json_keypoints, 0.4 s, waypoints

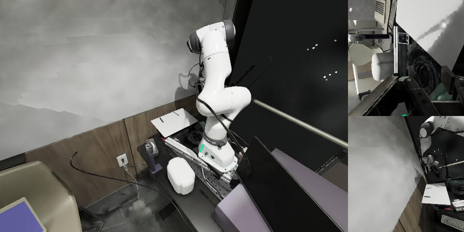R 290 -166 130, -23 87 -44, 15 -41 -90, 41. Camera -309 501 732, 64 -47 -61, -59 -81 0
{"arm": {"points": [317.5, -269.8, 182.5, 285.1, -153.0, 157.1, 294.4, -178.3, 102.4]}}

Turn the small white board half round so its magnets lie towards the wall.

{"arm": {"points": [317.0, -272.2, 180.2, 284.9, -155.3, 155.1, 294.1, -180.4, 100.3]}}
